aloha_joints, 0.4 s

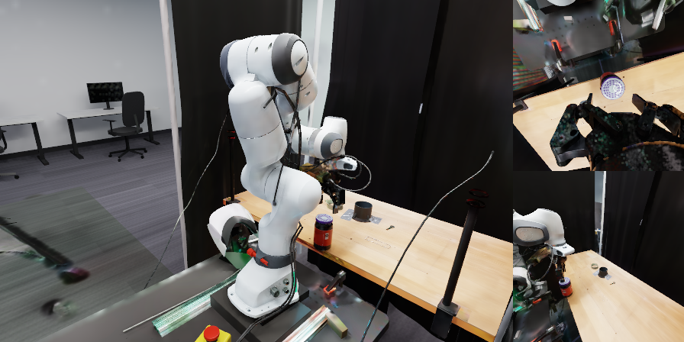R joints 4 -25 10 -166 6 141 20, 324 68 173, -1 -1 -100, 23 97 -1, 88. Camera -542 -565 696, 60 73 -34, 77 -63 0
[0.066, -0.429, 0.168, -2.902, 0.109, 2.464, 0.351, 1.00]

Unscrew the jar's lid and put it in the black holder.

[0.075, -0.396, 0.179, -2.907, 0.129, 2.506, 0.366, 1.00]
